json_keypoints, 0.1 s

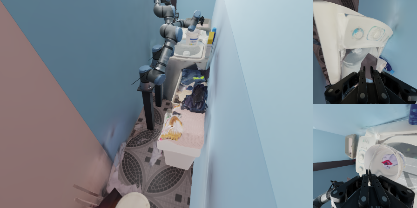R 369 628 1119, -10 77 -62, 13 -61 -78, 5. L 132 845 1101, 60 -37 -71, 79 17 58, 19. Camera 440 -1329 1738, -20 66 -73, 97 26 -4
{"right": {"points": [380.8, 535.3, 1193.6, 366.9, 635.8, 1128.4, 370.3, 620.6, 1109.0]}, "left": {"points": [60.4, 889.1, 1186.0, 148.0, 848.1, 1112.3, 116.9, 841.3, 1089.5]}}

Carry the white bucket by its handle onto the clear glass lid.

{"right": {"points": [381.4, 531.2, 1188.2, 367.8, 629.8, 1120.4, 370.5, 617.3, 1104.7]}, "left": {"points": [60.3, 889.0, 1185.8, 140.5, 846.4, 1106.7, 124.3, 842.9, 1094.8]}}
